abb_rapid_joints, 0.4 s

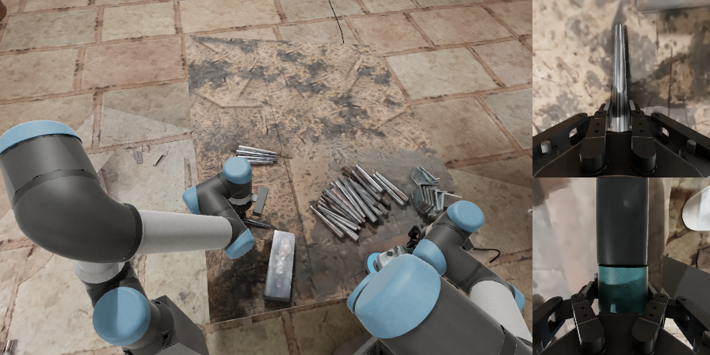R joints -266 -108 152 -134 -90 33, 276 -420 50, 0 0 -100, -96 -28 0, 63. L joints -169 -80 134 -143 -90 49, 364 139 23, 0 0 -100, -99 15 0, 20. Camera -104 37 1010, 54 3 -84, 9 -100 3
T_ROB_R: MoveAbsJ [-266.0,-108.2,152.2,-133.7,-90.1,33.1], vmax, fine, tool0;
T_ROB_R: g_MoveTo 62.6;
T_ROB_L: MoveAbsJ [-169.0,-80.3,133.6,-143.1,-90.1,49.2], vmax, fine, tool0;
T_ROB_L: g_MoveTo 20.4;

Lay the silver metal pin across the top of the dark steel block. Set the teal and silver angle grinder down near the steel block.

T_ROB_R: MoveAbsJ [-266.0,-110.0,151.3,-131.3,-89.9,33.2], vmax, fine, tool0;
T_ROB_R: g_MoveTo 22.5;
T_ROB_L: MoveAbsJ [-169.1,-82.0,133.0,-140.7,-90.1,49.2], vmax, fine, tool0;
T_ROB_L: g_MoveTo 0.3;
